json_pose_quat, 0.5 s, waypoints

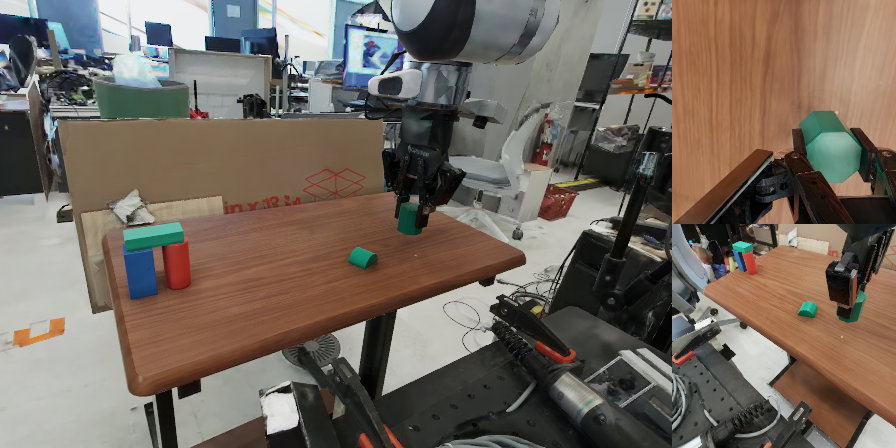R 520 -81 61, 0 0 -100, -99 -12 0, 38. Camera 115 314 275, 77 -49 -40, -51 -86 8
{"arm": {"position": [0.520, -0.081, 0.061], "rotation": [0.002, 0.749, -0.663, -0.001], "gripper": 0.038}}

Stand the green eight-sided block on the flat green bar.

{"arm": {"position": [0.526, -0.039, 0.103], "rotation": [0.003, 0.763, -0.646, -0.001], "gripper": 0.000}}
